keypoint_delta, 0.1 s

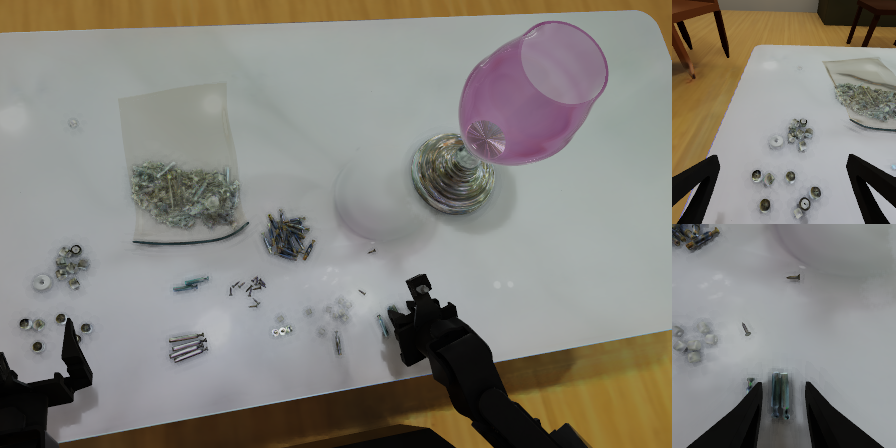R 269 887 144, -25 81 52, 90 -1 44, 33. L -264 795 85, -19 36 91, 98 -2 21, 99. Camera 920, 17 94 31, 98 -18 0

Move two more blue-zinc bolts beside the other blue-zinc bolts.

R498511499507504498499504494 L500500500496500499505500501
